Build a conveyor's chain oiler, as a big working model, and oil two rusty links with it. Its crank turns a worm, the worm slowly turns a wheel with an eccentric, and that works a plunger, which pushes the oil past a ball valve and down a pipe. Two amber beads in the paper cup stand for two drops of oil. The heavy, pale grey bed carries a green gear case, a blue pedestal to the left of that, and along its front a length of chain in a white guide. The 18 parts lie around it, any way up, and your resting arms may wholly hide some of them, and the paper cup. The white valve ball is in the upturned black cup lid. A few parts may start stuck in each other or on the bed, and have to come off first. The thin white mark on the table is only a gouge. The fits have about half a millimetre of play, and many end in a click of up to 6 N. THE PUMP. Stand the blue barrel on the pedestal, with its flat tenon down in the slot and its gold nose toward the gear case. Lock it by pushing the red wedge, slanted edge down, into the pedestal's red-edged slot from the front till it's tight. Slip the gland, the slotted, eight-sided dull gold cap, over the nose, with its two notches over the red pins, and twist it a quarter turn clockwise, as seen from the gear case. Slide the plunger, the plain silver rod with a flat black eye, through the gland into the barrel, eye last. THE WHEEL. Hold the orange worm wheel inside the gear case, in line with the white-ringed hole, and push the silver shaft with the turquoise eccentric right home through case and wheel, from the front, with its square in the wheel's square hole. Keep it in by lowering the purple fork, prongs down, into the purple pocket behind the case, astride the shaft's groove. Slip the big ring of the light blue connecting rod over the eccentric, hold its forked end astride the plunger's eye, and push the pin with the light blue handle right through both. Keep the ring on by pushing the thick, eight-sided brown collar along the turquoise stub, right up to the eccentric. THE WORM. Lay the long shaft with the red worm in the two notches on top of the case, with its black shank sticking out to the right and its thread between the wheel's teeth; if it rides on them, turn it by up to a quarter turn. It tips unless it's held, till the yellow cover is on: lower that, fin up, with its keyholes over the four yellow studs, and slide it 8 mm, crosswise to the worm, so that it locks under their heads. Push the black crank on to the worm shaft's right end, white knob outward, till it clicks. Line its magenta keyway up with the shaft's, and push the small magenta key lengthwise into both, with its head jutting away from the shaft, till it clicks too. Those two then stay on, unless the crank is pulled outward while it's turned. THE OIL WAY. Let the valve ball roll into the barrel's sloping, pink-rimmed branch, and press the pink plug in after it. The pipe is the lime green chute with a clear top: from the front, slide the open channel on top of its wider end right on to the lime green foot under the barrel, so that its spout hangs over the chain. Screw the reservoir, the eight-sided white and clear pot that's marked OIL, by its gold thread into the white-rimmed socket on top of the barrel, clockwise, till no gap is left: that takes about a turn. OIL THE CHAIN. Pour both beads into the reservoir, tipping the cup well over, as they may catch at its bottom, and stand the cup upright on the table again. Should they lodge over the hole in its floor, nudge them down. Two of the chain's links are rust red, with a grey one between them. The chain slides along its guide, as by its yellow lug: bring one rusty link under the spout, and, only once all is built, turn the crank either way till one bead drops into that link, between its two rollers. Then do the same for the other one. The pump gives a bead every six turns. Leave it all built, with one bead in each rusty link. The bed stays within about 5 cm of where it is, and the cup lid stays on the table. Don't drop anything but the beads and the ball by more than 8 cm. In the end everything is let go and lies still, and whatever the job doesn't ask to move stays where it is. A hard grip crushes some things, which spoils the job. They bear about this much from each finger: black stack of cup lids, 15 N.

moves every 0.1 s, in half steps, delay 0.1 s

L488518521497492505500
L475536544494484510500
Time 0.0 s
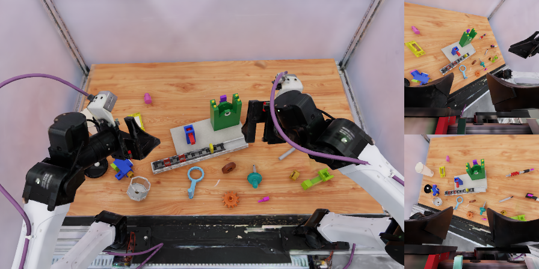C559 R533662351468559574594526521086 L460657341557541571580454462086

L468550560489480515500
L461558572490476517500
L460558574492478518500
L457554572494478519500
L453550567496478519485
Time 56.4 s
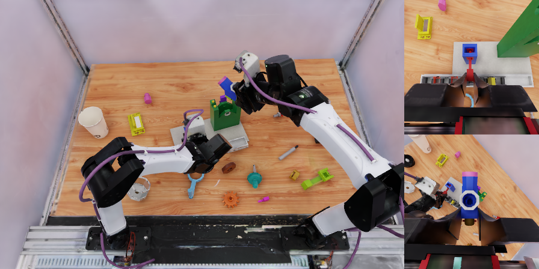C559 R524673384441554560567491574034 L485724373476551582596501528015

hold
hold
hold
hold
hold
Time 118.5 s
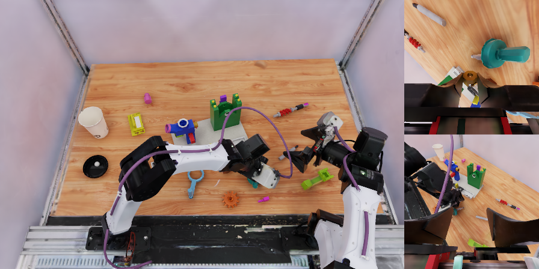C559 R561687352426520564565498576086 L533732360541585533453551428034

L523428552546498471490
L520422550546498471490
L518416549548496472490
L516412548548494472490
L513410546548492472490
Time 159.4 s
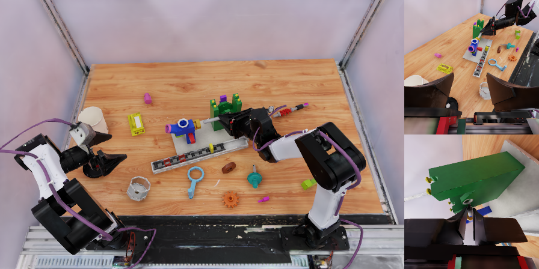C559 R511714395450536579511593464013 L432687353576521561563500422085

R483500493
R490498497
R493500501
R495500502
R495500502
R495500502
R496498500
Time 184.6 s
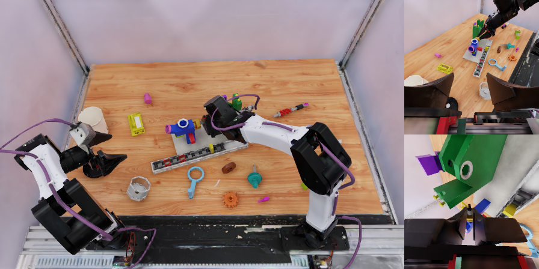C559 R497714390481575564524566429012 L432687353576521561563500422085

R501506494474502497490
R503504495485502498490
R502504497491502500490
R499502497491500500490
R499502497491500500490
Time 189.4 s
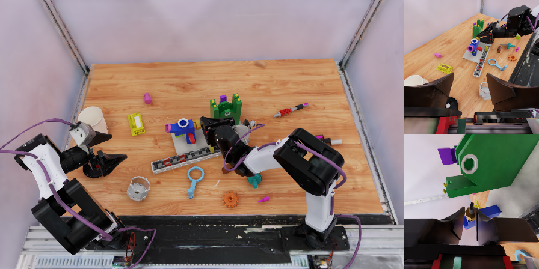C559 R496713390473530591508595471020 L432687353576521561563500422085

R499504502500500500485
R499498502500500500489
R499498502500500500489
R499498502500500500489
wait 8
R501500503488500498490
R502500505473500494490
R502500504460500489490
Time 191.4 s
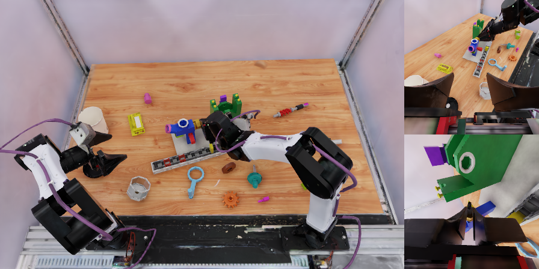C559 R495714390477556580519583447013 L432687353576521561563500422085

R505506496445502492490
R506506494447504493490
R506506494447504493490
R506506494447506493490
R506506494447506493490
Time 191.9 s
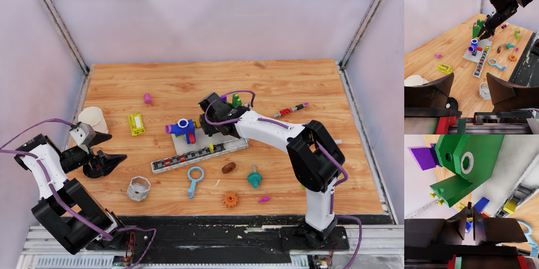C559 R495715390484579559526561425013 L432687353576521561563500422085

R507504492447506493490
R507504492461506496490
R506504494475506500490
R506502494486508504490
R505502496491508504490
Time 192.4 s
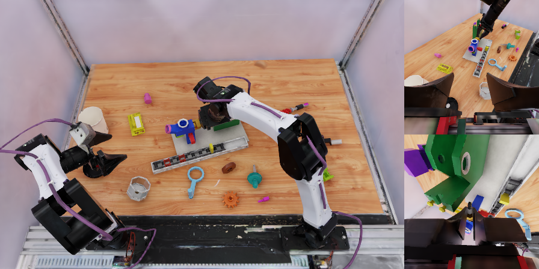C559 R495715390489591540529541414013 L432687353576521561563500422085

R505500496491506504490
R505500496492506502490
R505500496494504503490
R504500498
R504498498
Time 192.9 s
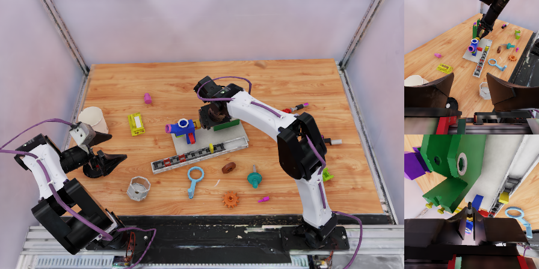C559 R495715389489592537527539412013 L432687353576521561563500422085

hold
hold
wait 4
R503498499500500500514
R503498499500500500509
R503498499500500500508
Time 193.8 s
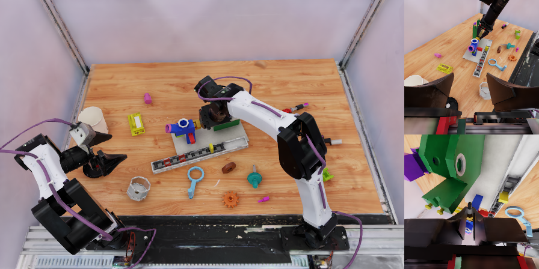C559 R496715389488592536526538411018 L432687353576521561563500422085

hold
R498498495
R498500495
R500500496
R500486491
R500476484
R506448469
R509424459
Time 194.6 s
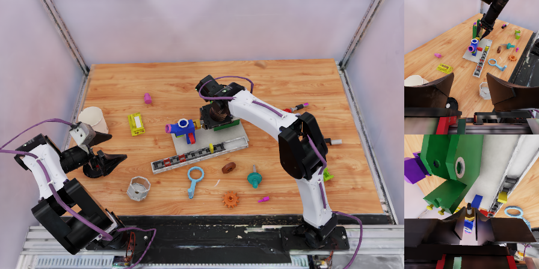C559 R497714389489593535525537411021 L432687353576521561563500422085

R504432465
R499452477
R493478492
R494494499
R490494501
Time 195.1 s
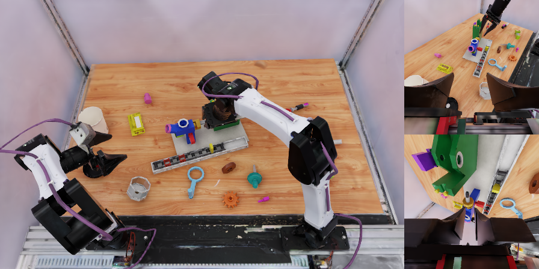C559 R499706384488593535525537411021 L432687353576521561563500422085

R490494501
R489494503
R492498502
R498502503
R501506503
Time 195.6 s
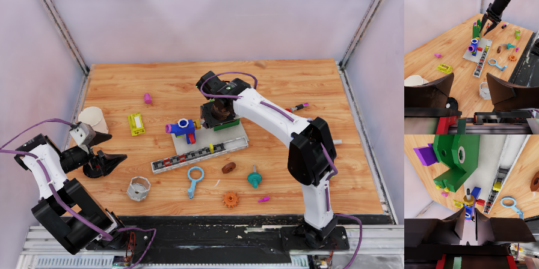C559 R497704384488592536525538411021 L432687353576521561563500422085

R501508503
R501508503
R501508503
R535486487502502504500
R570462473506506510500
R596458460508508509500
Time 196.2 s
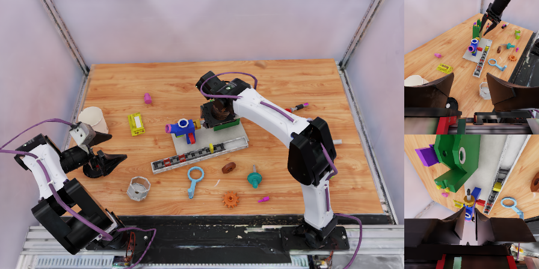C559 R498705383489592536525538411021 L432687353576521561563500422085

R601444459513508510500
R589446468516508512500
R583478467512506502540
R587506464507506495540
R590516466508504491531
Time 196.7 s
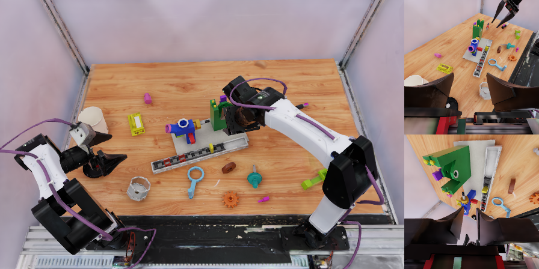C559 R517697374488590542518544412059 L432687353576521561563500422085

R592520467508504486500
R595522466508504482500
R592526467507504479500
R595534466505504475500
R598540466502504471500
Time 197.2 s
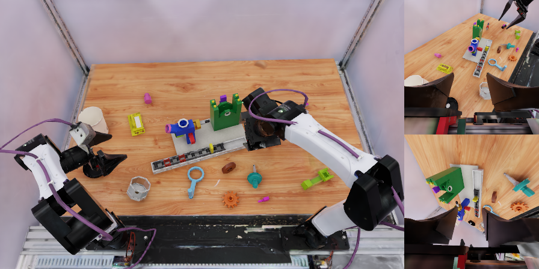C559 R531700367497589545518545412062 L432687353576521561563500422085

R599544464502504469500
R601546460497502464500
R602548457495502460500
R601546459493502459500
R603546455491500456500
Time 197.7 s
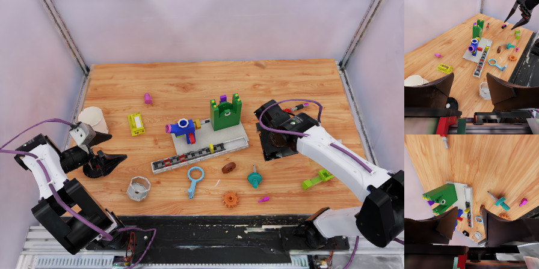C559 R545705362512588546522543412062 L432687353576521561563500422085

R608544451490500453500
R596538456491498456500
R600538453489498455500
R604538451486498451500
R596536453486498455500
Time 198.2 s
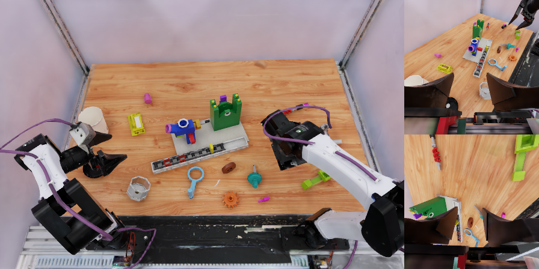C559 R559710356531585544530535411062 L432687353576521561563500422085

R597534449484498454500
R601534447484498452500
R592530451485498457500
R596534448483496453500
R593532449482496455500
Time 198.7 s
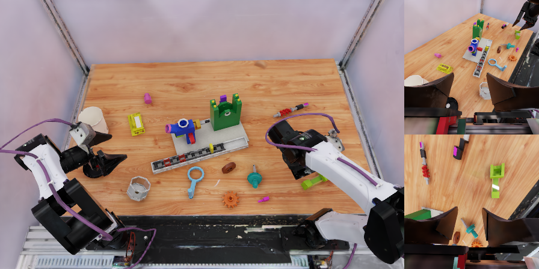C559 R572715350548578539536523410062 L432687353576521561563500422085

R589532449483496456500
R579534457484496463500
R565532466487496470500
R557532472489498475500
R547530478491498479500
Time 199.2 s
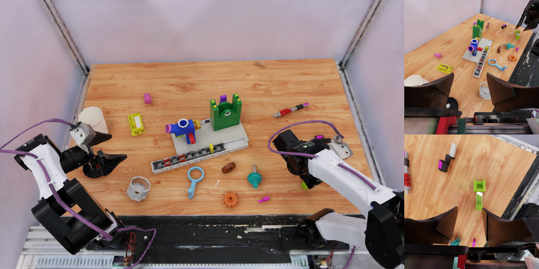C559 R584720344562571534540509409062 L432687353576521561563500422085

R540526481493498480500
R538524482494498483500
R535522483493498484500
R534524480493498484500
R534522480493498484500
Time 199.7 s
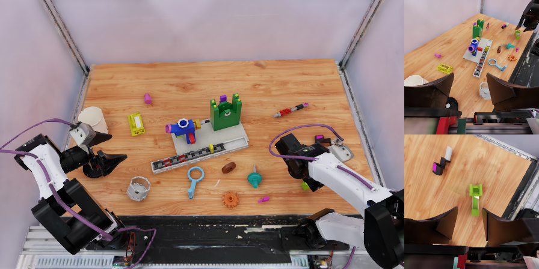C559 R588723343565568534541505409062 L432687353576521561563500422085

R531522481493498487500
R528516483495500488500
R522512485494500490500
R521510484494500490500
R519510483494500490500
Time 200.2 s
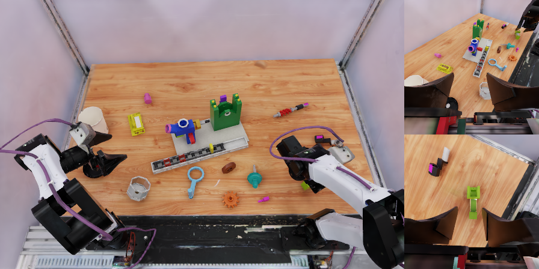C559 R589725342567567533542503409062 L432687353576521561563500422085

R519510483494500490500
R518508485495500493500
R513506489496500495500
R507502495
hold
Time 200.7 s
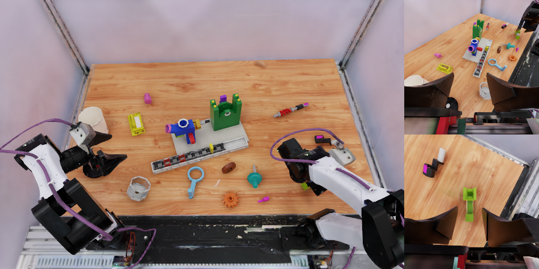C559 R592726340569565532542500409062 L432687353576521561563500422085

hold
hold
hold
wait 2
R496516500499500502478
R491528500498498503478
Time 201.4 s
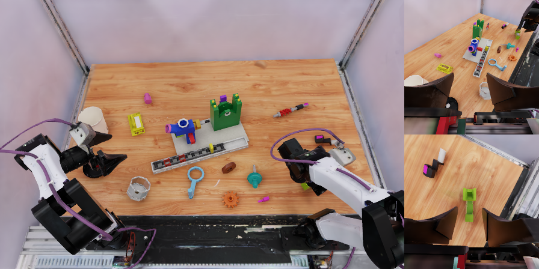C559 R592726341569565532542500409059 L432687353576521561563500422085

R489538499497498505484
R489530499497498505500
R493526505499500506500
R496522507501500507500
R499526506499500506500
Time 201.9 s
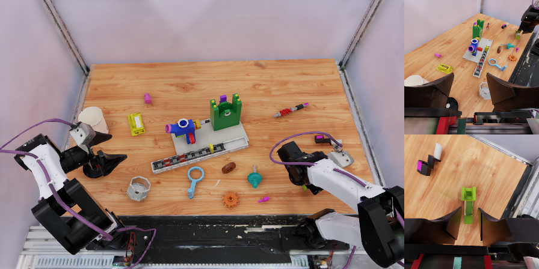C559 R592730340569565532542499409040 L432687353576521561563500422085

R502526505497500505500
R501524507497498505500
R501524507497498505500
R497520505496498507500
R493516505496496507500
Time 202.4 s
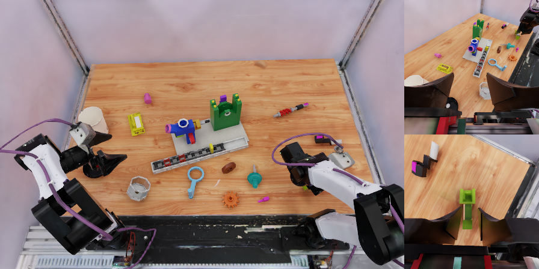C559 R594733341570564531541499409040 L432687353576521561563500422085

R489514503496496507500
R488512500496496507500
R489512499496498507500
R489512499496498507500
R489510499496498507500
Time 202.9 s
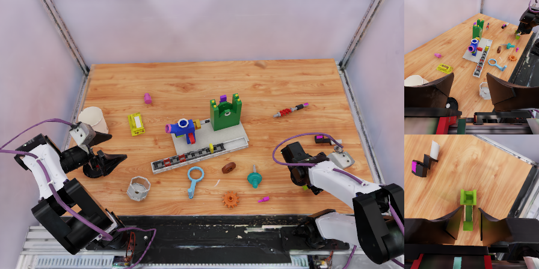C559 R594734341569565532542499409040 L432687353576521561563500422085

R492508498
R496504500
hold
hold
hold
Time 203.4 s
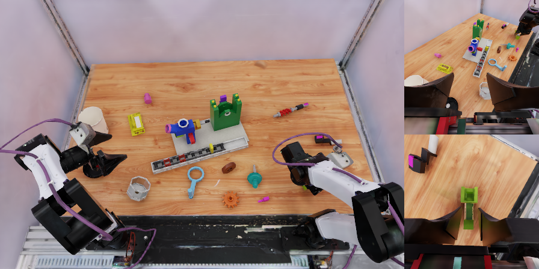C559 R593735341567567532543499410040 L432687353576521561563500422085

hold
R503502499
R503504499
R503506499
R503506499
R502504501
hold
